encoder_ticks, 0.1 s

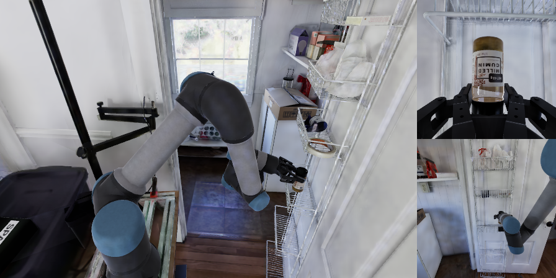R joints -152 -41 112 -229 -129 194, 597 290 90, 93 -22 -29, 23 97 0, 42. Camera 209 -319 650, 3 85 -53, 100 -3 0
314,1584,3324,-558,585,4258,42

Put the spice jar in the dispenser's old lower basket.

286,1643,3290,-550,624,4266,2
